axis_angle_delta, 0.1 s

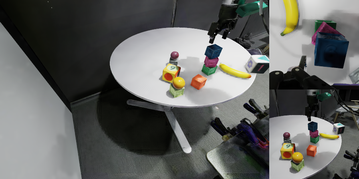R 560 -100 196, -1 1 -100, 0 100 1, 88. Camera 142 540 540, 66 -24 -71, -42 -90 -9

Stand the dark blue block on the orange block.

position: 0.0 -0.1 -3.9; rotation: -0.15 -0.10 -0.98 6.4
